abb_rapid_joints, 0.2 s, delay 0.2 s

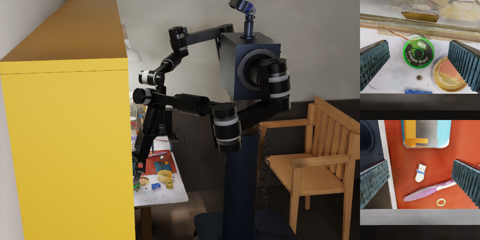R joints -13 90 -64 78 84 -28, 368 -41 48, 0 0 -100, 100 5 0, 76. L joints 10 59 -84 114 -77 115, 502 222 53, 29 6 -96, 17 -99 -1, 73. Camera 479 1775 866, -10 -93 -34, -99 11 0
T_ROB_R: MoveAbsJ [-13.0,90.0,-63.8,78.4,84.4,-28.4], vmax, fine, tool0;
T_ROB_R: g_MoveTo 76.5;
T_ROB_L: MoveAbsJ [10.0,58.5,-83.9,113.6,-76.6,114.8], vmax, fine, tool0;
T_ROB_L: g_MoveTo 72.9;

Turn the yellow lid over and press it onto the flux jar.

T_ROB_R: g_MoveTo 78.7;
T_ROB_L: MoveAbsJ [8.2,58.2,-84.5,112.1,-77.7,114.9], vmax, fine, tool0;
T_ROB_L: g_MoveTo 79.4;
